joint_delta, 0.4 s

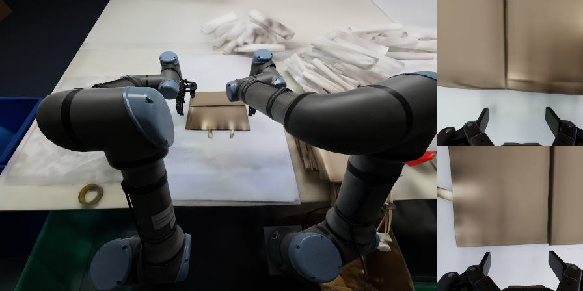R joints -72 -122 -89 -60 90 -72, 666 -202 50, -2 0 -100, 100 0 -2, 88. L joints -88 -128 -84 -58 90 92, 701 175 27, 0 0 -100, -100 0 0, 87. Camera 74 -7 751, 47 -2 -88, -3 -100 1

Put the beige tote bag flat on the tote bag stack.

R482445550508497482500 L500500500500500500501
